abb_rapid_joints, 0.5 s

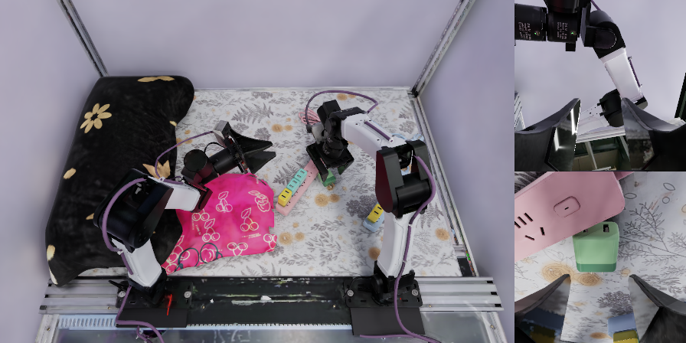R joints 16 116 87 -55 -1 -10, 356 -203 52, 10 5 -99, 44 -90 0, 58. L joints -28 102 38 78 33 -108, 314 -2 251, 45 -87 19, 5 24 97, 43. Camera -178 19 964, 51 1 -86, 0 -100 -1
T_ROB_R: MoveAbsJ [16.1,116.5,87.3,-55.3,-1.1,-9.6], vmax, fine, tool0;
T_ROB_R: g_MoveTo 57.6;
T_ROB_L: MoveAbsJ [-28.3,101.7,37.7,78.0,33.2,-107.9], vmax, fine, tool0;
T_ROB_L: g_MoveTo 43.3;

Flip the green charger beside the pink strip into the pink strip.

T_ROB_R: MoveAbsJ [16.3,118.5,84.2,-48.0,-1.2,-9.0], vmax, fine, tool0;
T_ROB_R: g_MoveTo 58.5;
T_ROB_L: g_MoveTo 44.2;
